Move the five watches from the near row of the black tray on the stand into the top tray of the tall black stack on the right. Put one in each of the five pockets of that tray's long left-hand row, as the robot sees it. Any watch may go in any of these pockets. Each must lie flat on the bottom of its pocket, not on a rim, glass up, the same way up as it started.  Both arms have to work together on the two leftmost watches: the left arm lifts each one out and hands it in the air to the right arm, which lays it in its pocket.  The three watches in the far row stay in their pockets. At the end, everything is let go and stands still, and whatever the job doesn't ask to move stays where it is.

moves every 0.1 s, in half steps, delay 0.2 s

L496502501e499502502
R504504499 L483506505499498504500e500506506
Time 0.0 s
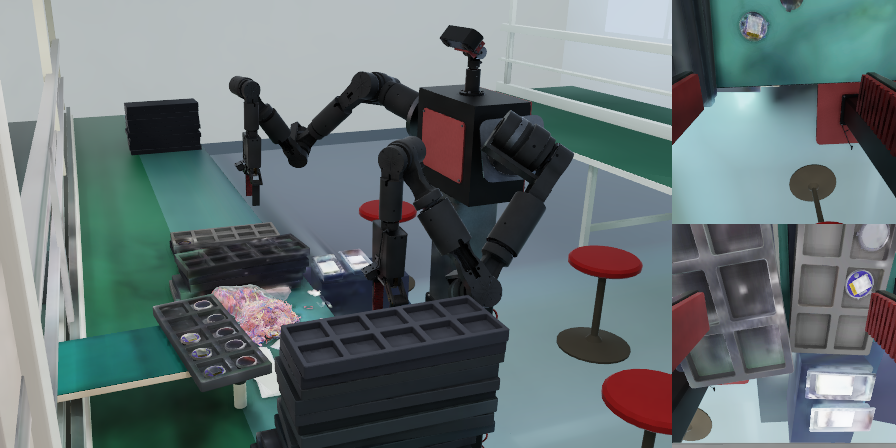C520 R433680790497600502469497595087e469648828 L525680585498600502470497595087e571653570

R504504499 L469512510499494510500e504512514
R503504499 L453518513499492515500e505518521
L442522515498492518500e508522526
L433524515497490520500e509526533
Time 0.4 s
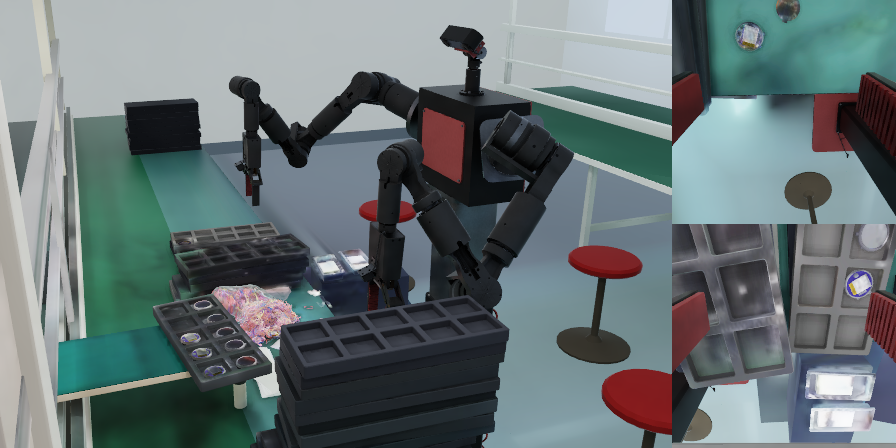C520 R433680790497600502470497595087e469648828 L521682586494600502468496595087e572654572

L425524514494490523500e510528538
L419520512493490527500e512530543
L419512507490490528500e516530546
L418504503487490529500e515530548
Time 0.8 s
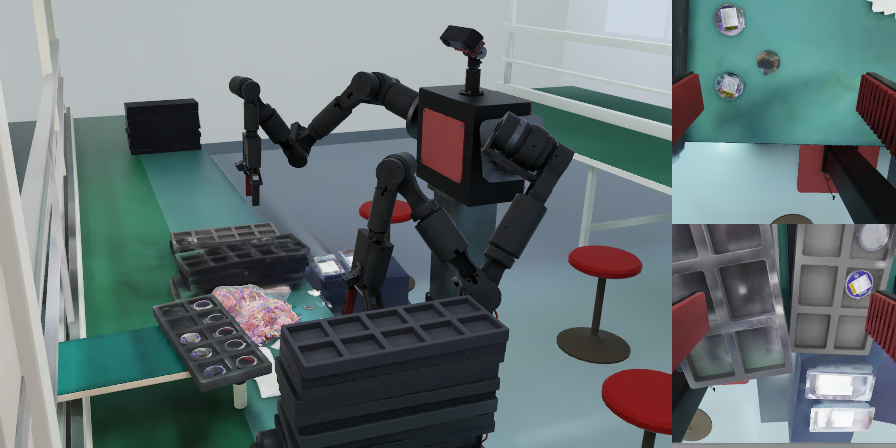C520 R433680790497600502470497595087e469648828 L506687588478598498462494592087e574660579

L418496498487492531500e518530551
L423488496485494531500e522528552
L432478495483494530500e522526552
L439468493483494530500e522524550
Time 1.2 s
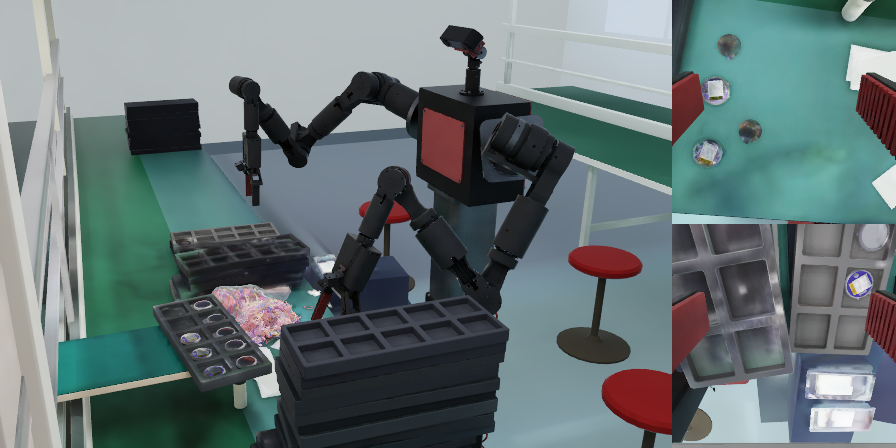C520 R433680790497600502470497595087e469648828 L489688588458590486457493590087e578666589

L448462492481496529500e523522549
L456456493482496526500e522518546
L465456496484496522500e518514540
L472456496484498520500e517512536
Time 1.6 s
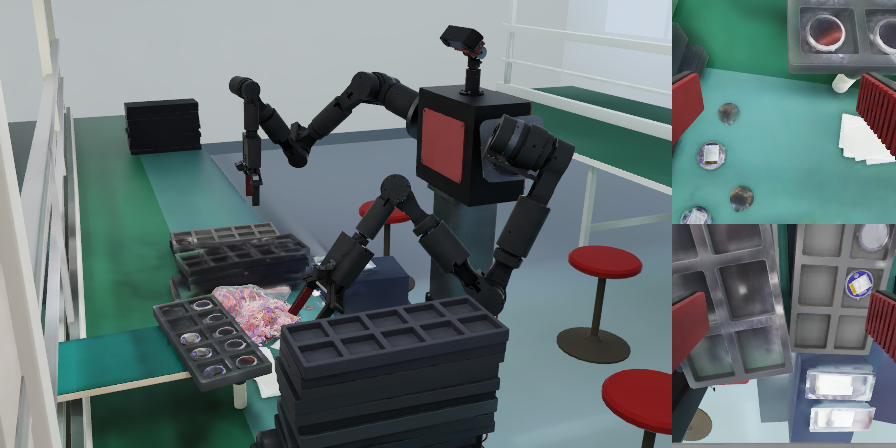C520 R433680790497600502470497595087e469648828 L477681585441576473455496589087e583671598

L479462499486500516500e517510529
L485470499490500511500e512506521
L491480501494500506500e506504513
L496490501e502502505
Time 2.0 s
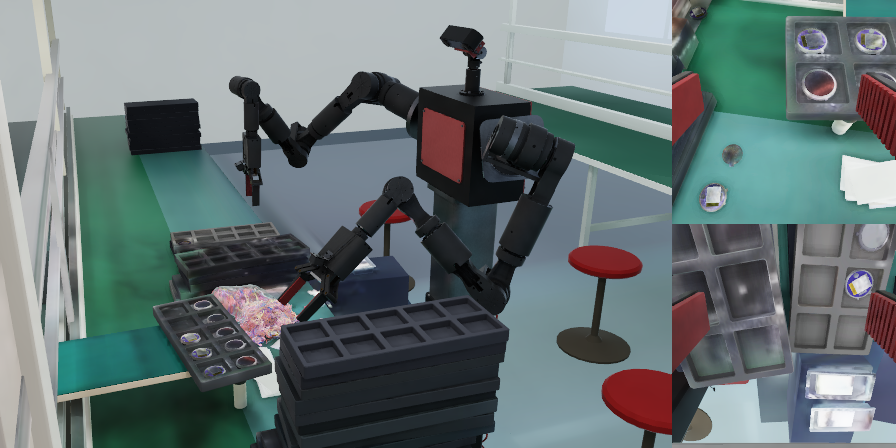C520 R433680790497600502470497595087e469648828 L471673584432565465454500589087e586673605

L497494501
L497496501
L497496501
L497496501
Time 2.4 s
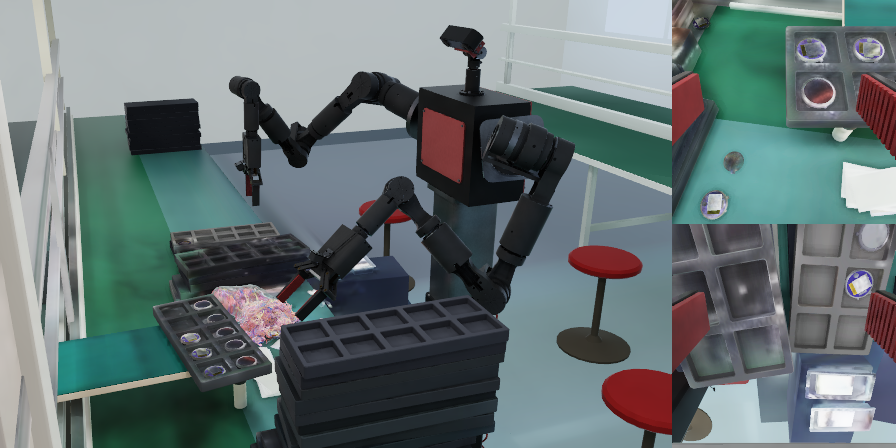C520 R433680790497600502470497595087e469648828 L471672584431563464454500589087e586673606

L497496501
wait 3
L495502507e497500501
L484514522503498499500e487496502
L471530541508498496500e470492500
L459542555507496492500e454488498
L453550562508492490500e441482500
L450554563506490489500e432476501
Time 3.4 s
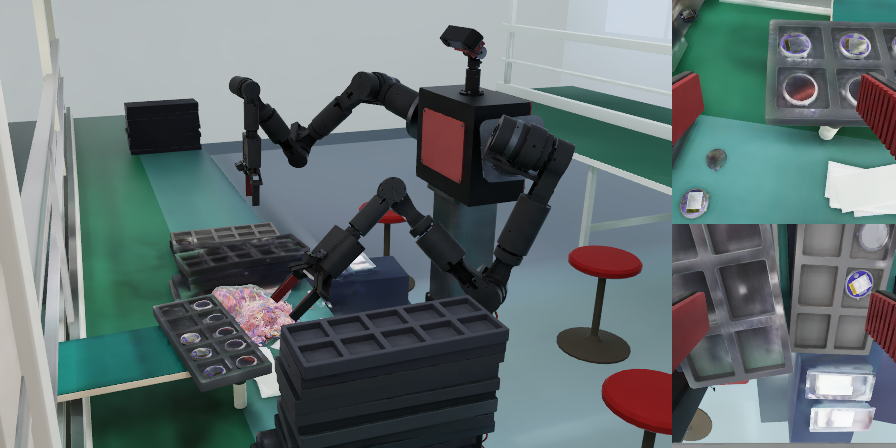C520 R433680790497600502470497595087e469648828 L466676590433565465452498588087e582672607

L450558557502486488500e427470502
L456554542500480489500e422464504
L460546522496474492500e422458504
L466534499491470495500e421454506
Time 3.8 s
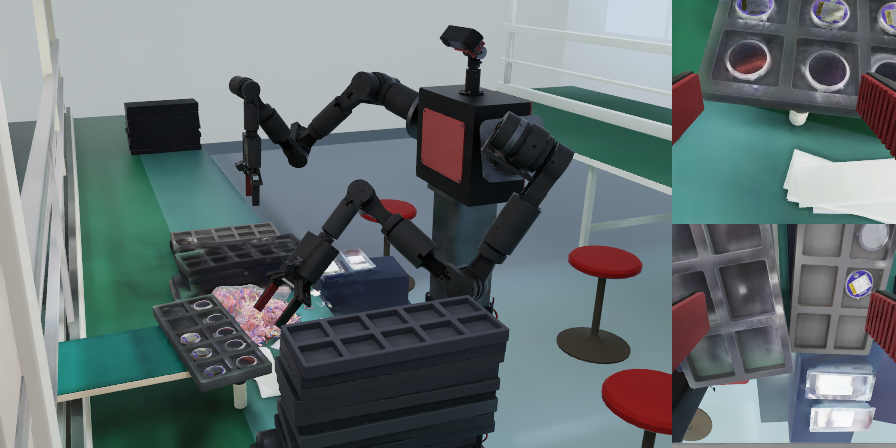C520 R433680790497600502470497595087e469648828 L457688602442572461442497582087e569667607

L470520477488466498500e425450507
L476504460487464502500e429448509
L481490445485462505500e438448508
L484478437484462509500e444450508
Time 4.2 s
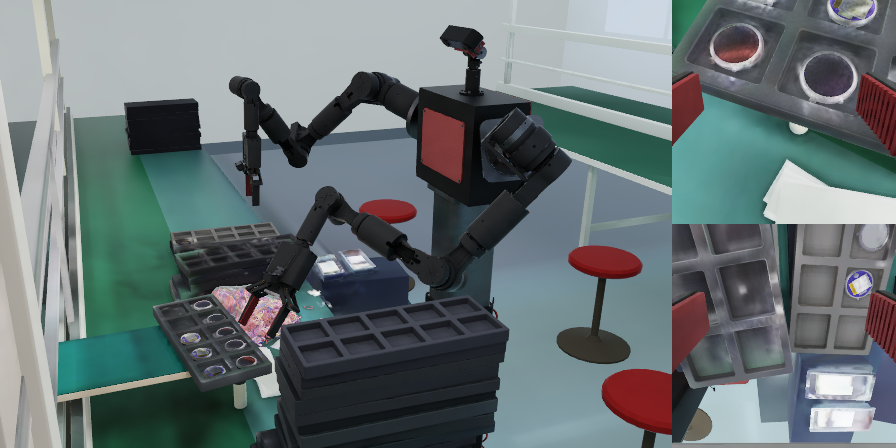C520 R433680790497600502470497595087e469648828 L450695601456571445424502565087e553658608

L489468437484466509500e452454509
L494466445486472510500e464462506
L496472458490480509500e475472504
L499482474494488504500e487484502
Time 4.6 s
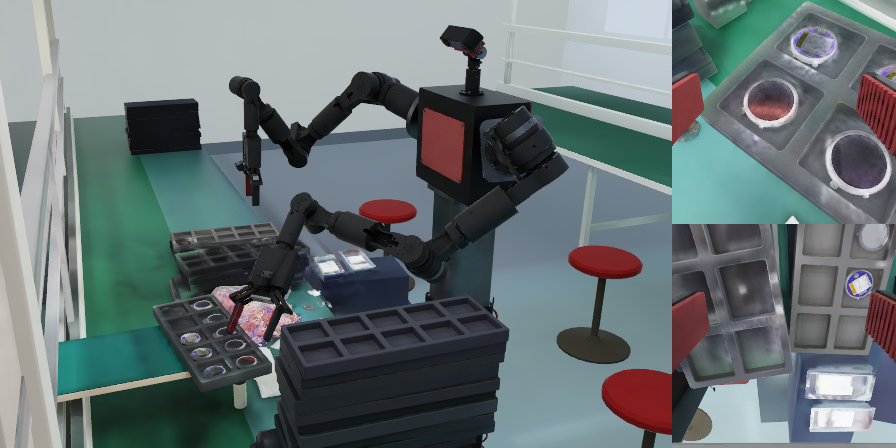C520 R433680790497600502470497595087e469648828 L448691588469562428409502542087e543648610

L500492489e495494502
hold
hold
hold
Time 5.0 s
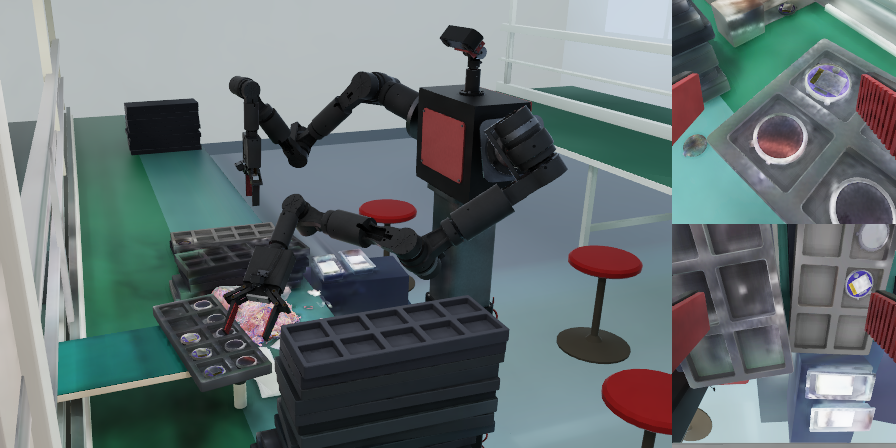C520 R433680790497600502470497595087e469648828 L448688584473558423406501534087e539645610

hold
R500500500500500500469 L500500500500500500462
R500500500500500500469 L500500500500500500462
R500500500500500500478 L500498500500500500472
L500500500500500500491
R500500500500500500506 L500500500500500500506
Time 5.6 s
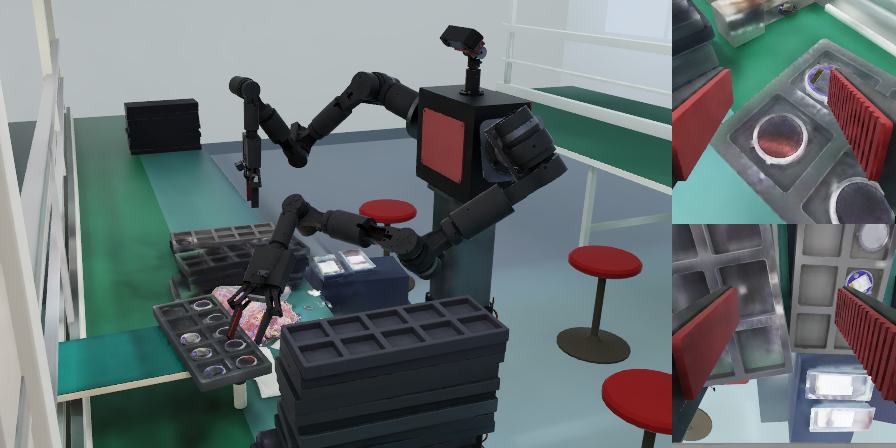C520 R433680790497600502470497595054e469648828 L448688584473558423406501534051e539645610

hold
hold
hold
hold
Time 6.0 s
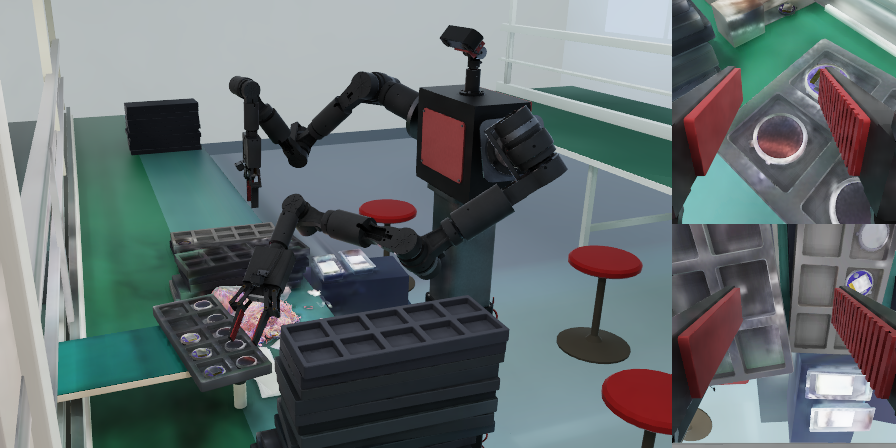C520 R433680790497600502470497595055e469648828 L448688584473558423406501534048e540645611

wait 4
L501518503e506506502
L502550505e512516508
L502556505e513516511
L503530503e509510505
L502508501
hold
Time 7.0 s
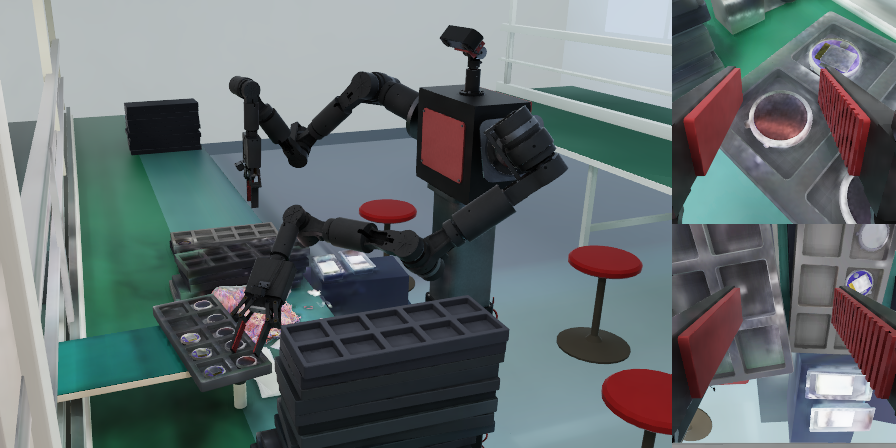C520 R433680790497600502470497595055e469648828 L448696584473558423406501534048e541647612

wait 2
L500510500e504504501
L499526502e504506506
L499530504e504506508
L500516500e503504503
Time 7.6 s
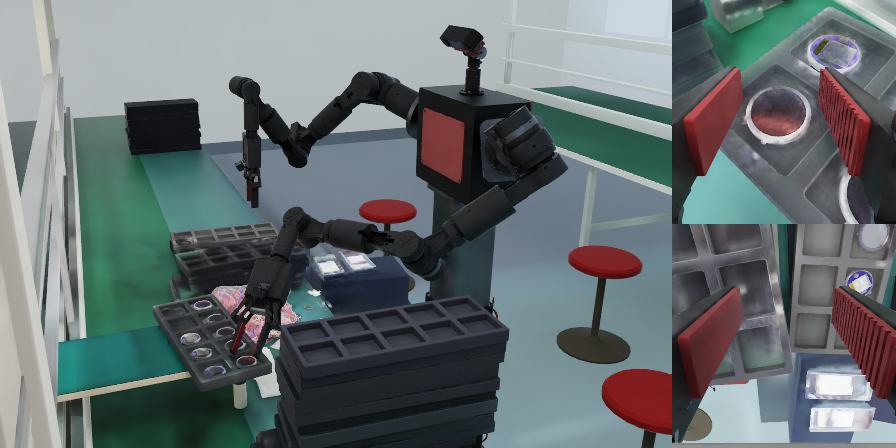C520 R433680790497600502470497595055e469648828 L448697584473558423406501534048e541647613

hold
hold
hold
hold
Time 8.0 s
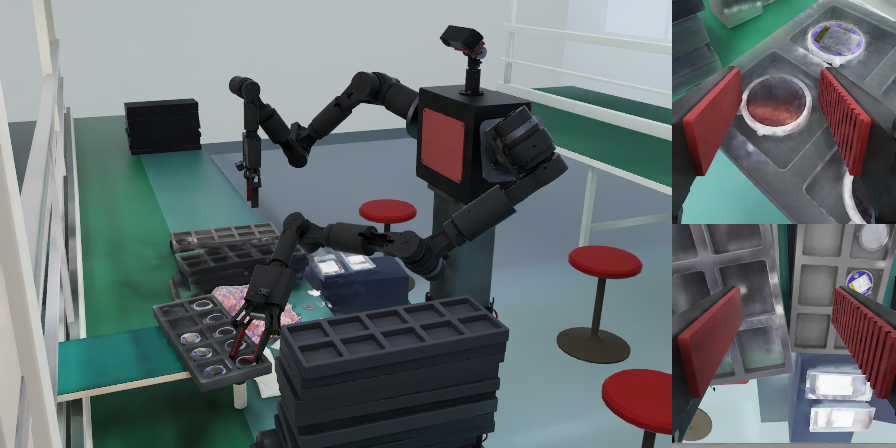C520 R433680790497600502470497595055e469648828 L448700585473558423406501534048e542648614

L500492500e499500496
L499474497e496496492
L499468497e495494490
L499482497e498496493
L498494499
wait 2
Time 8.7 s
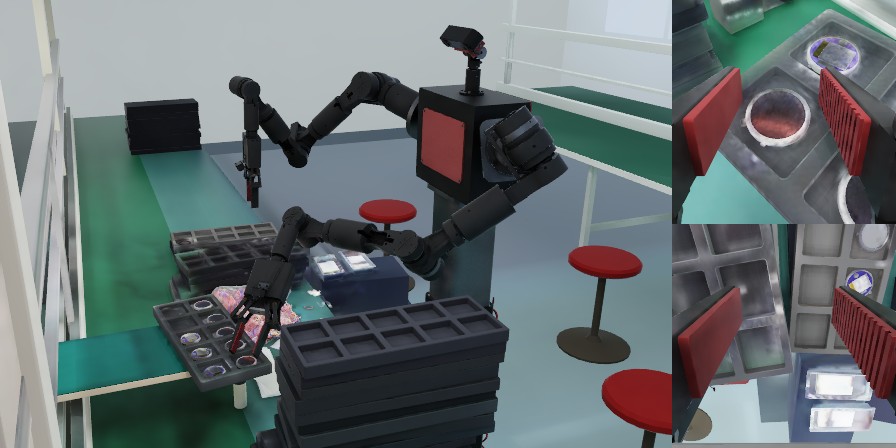C520 R433680790497600502470497595055e469648828 L448696584473558423406501534048e541647613

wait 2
L502510501e504504501
L503530503e509510505
L503532503e509510505
L504518501e506506502
L502504501
hold
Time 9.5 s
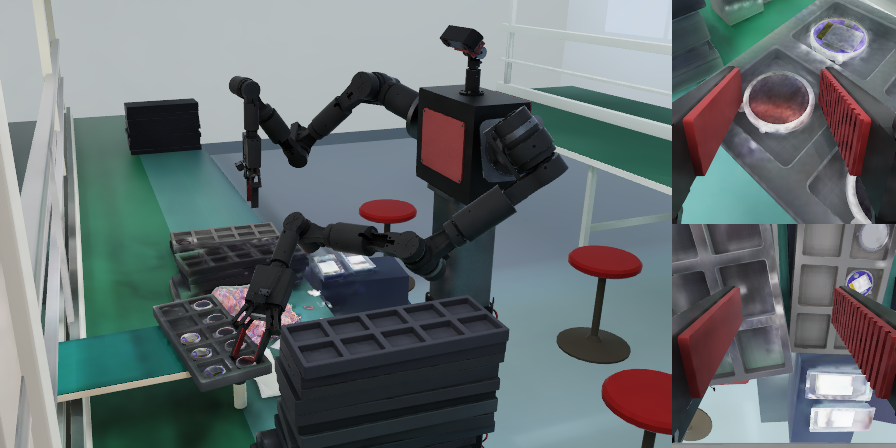C520 R433680790497600502470497595055e469648828 L448701585473558423406501534048e542648614

hold
hold
L500500500499500502490
L500500500500500500490
L500500500500500500492
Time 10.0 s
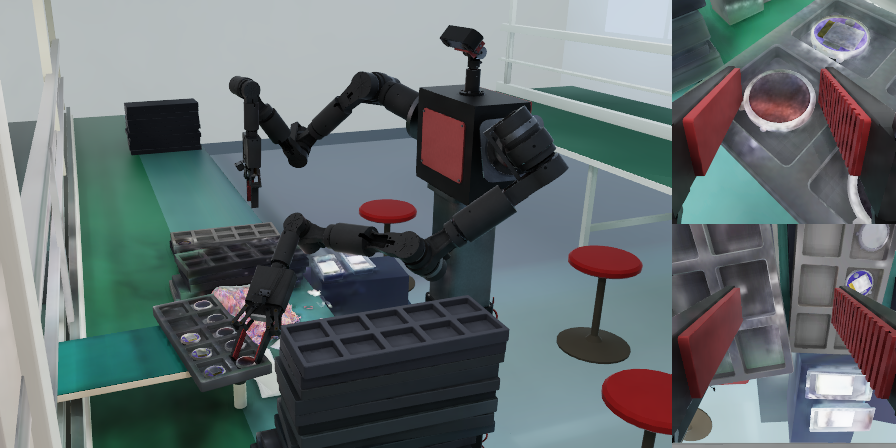C520 R433680790497600502470497595055e469648828 L448701585473558423406501534047e542648614

L500500500500500500494
L500500500500500500495
L498500499500500500495
L501492498500500500505
L501484496
L501466498
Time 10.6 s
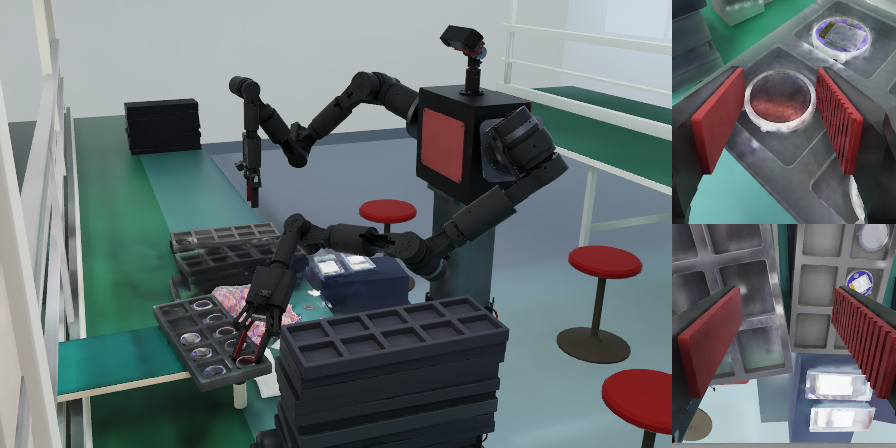C520 R433680790497600502470497595055e469648828 L449701585473558423406501534044e542648613

L499448502
L497466503
L497490501
hold
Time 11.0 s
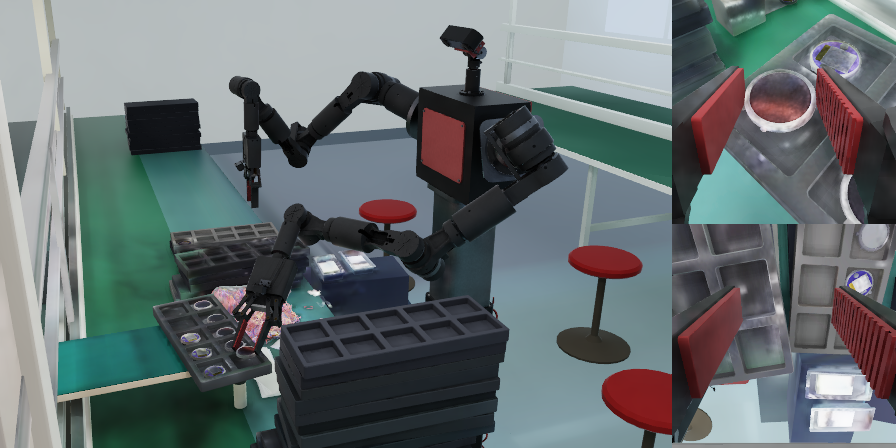C520 R433680790497600502470497595055e469648828 L449694585473558423406501534044e541647612

hold
L486498510502506501500e499500496
L447488541503524503500e498496489
L406474585504548506500e497492478
L382462636506570508500e497488467
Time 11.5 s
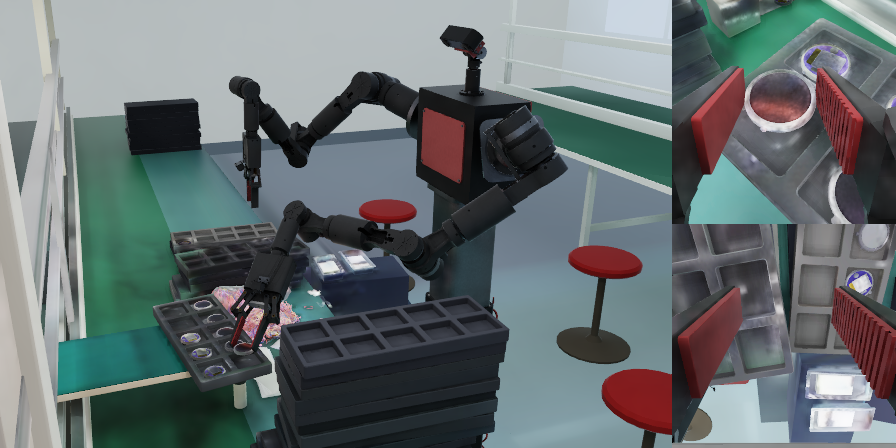C520 R433680790497600502470497595055e469648828 L446693587469558425408500538044e541646611

L384452690503586510500e496486463
L409450739499596508500e495482460
L455456775497604508500e496478458
L513466791494606506500e499480455
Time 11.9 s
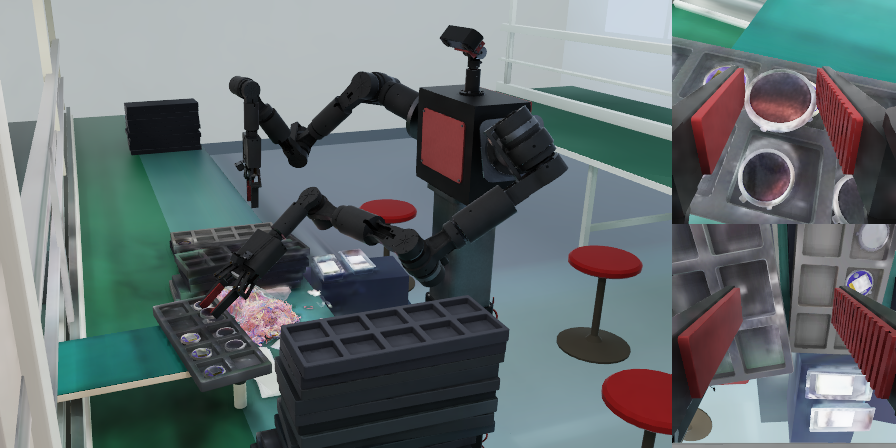C520 R433680790497600502470497595055e469648828 L422685621432557455442495581044e540644605

L570482782494602506500e500480460
L613496750494592504500e501482462
L631504699496576501500e501484468
L619508642498558499500e502488477
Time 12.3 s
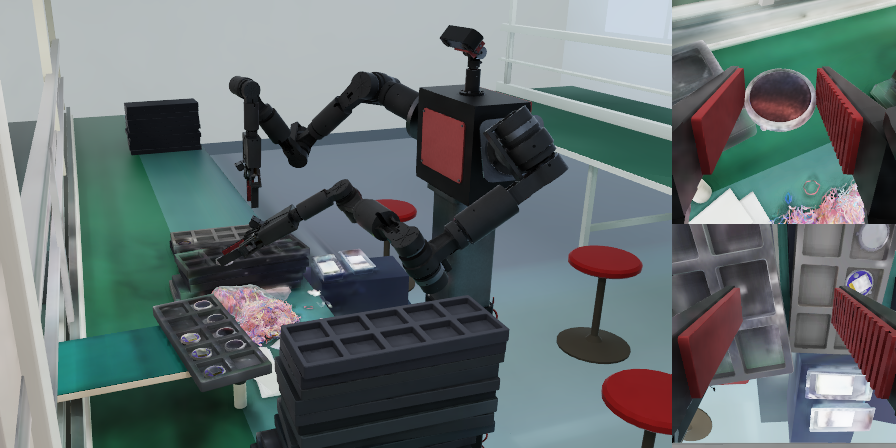C520 R433680790497600502470497595055e469648828 L428678681417553514516498599044e540640597

L578506579500534500500e502492484
L529502527500512500500e500496494
L505502504
hold
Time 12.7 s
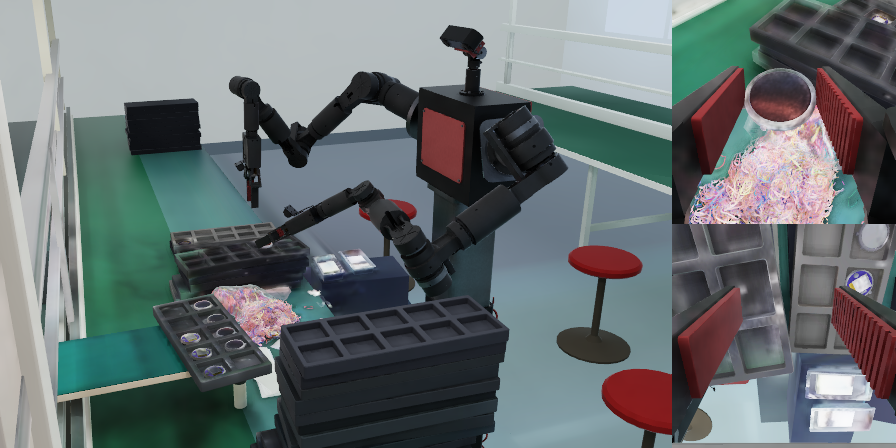C520 R433680790497600502470497595055e469648828 L448679708427553543550500586044e540638592

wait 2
R501500485498498499500e499500491
R500504445493490495500e493496466
R500504392491478490500e488490432
R508502346487468489500e484480401
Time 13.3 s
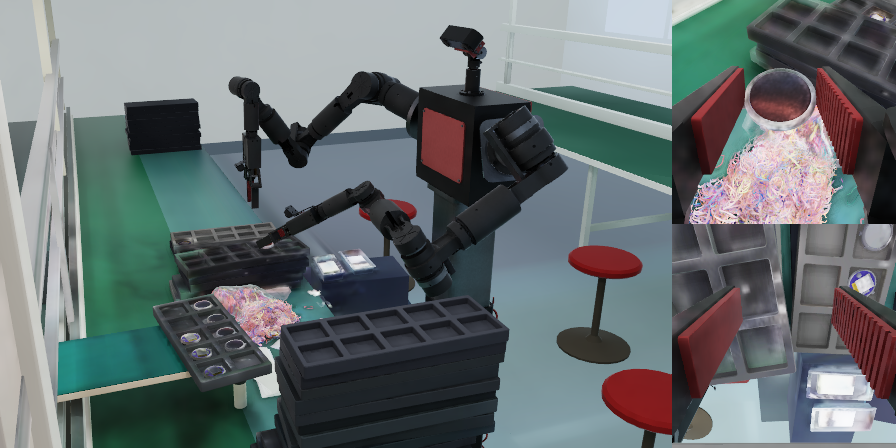C520 R433680787498600501468499595055e469648825 L449680708427554543551500586044e540637592

R518494313487460489500e485470380
R531486299492454493500e487454368
R542476298496450499500e493440364
R547472313501450504500e502430369
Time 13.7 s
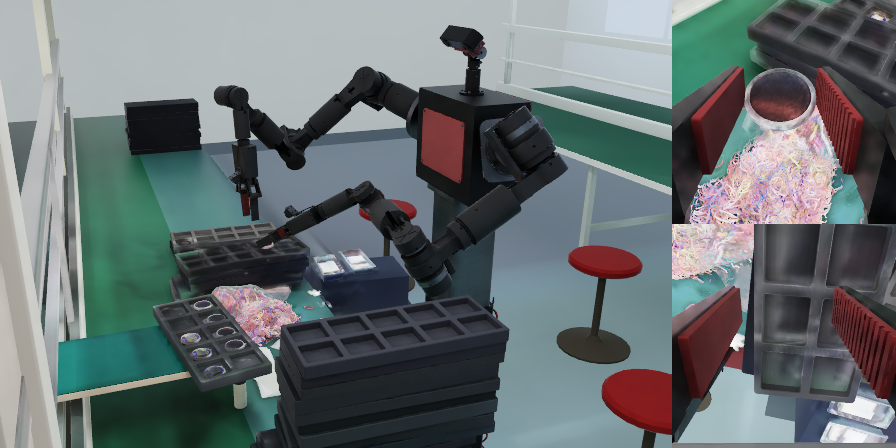C520 R435680755506600494446509583055e466643806 L449680708427554543551500586044e540637592

R547468338506454508500e508426382
R539468372506460513500e511430402
R528474410506472513500e512446430
R517482447504484508500e508464458
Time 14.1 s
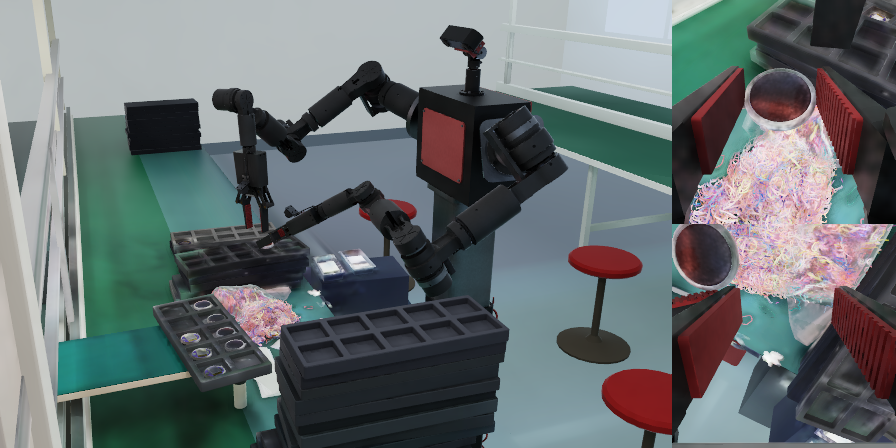C520 R444675718505600497420505560055e467630781 L449680708427554543551500586044e540637592

R507492479501494503500e504486482
R501498496
hold
hold
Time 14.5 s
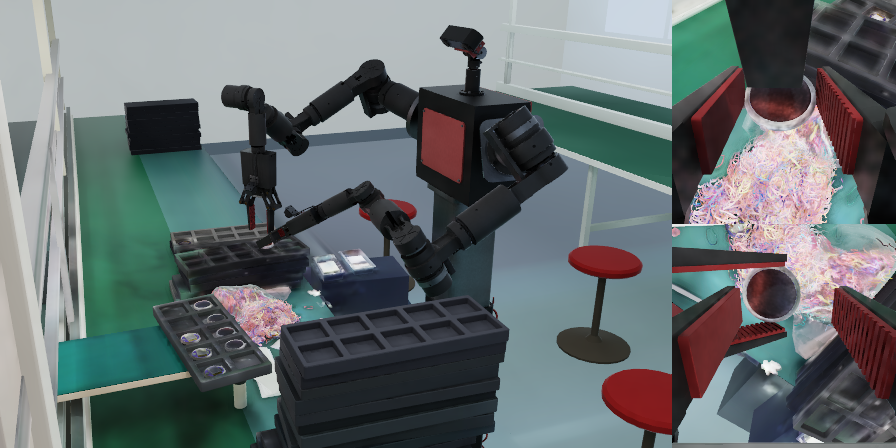C520 R447672709500600500414500551055e468624773 L449680708427554543551500586044e540637592

hold
R505514498e504510501
R517540493e513528505
R522548493e515532505
R513526498e508518503
R504506501
